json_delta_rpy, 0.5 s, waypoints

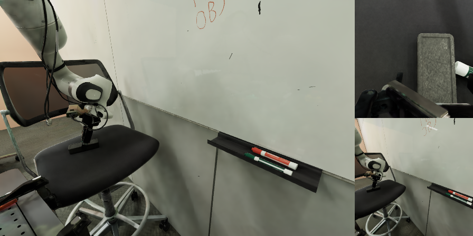R 427 391 -101, -40 16 -90, 42 91 -3, 89. Camera 169 -375 306, 75 55 -38, 59 -81 -1

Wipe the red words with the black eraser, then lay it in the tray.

{"arm": {"position": {"x": 1.7, "y": -1.9, "z": 4.4}, "rotation": {"roll": 0.9, "pitch": -1.2, "yaw": 0.5}}}
